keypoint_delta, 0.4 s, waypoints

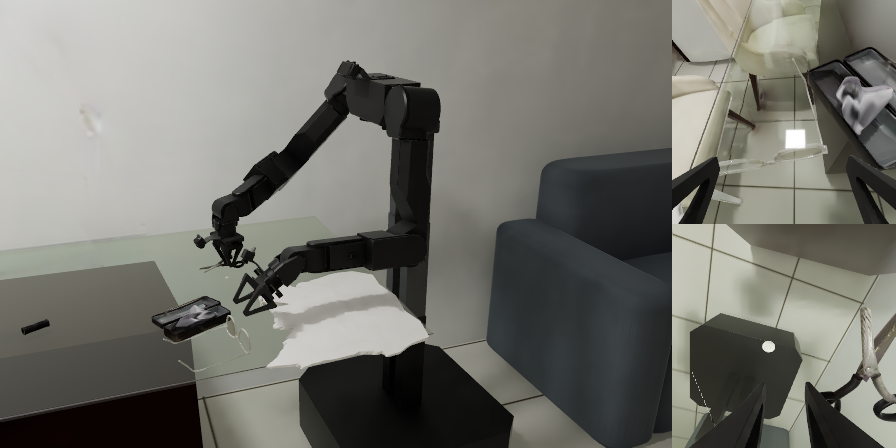R -329 761 1748, 1 100 0, -62 1 79, 30. L -231 715 1375, -74 55 -40, -39 15 91, 99. Base. Camera 805, 0 34 94, 100 0 0

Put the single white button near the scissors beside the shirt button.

R496506484502499493495500500 B500500500
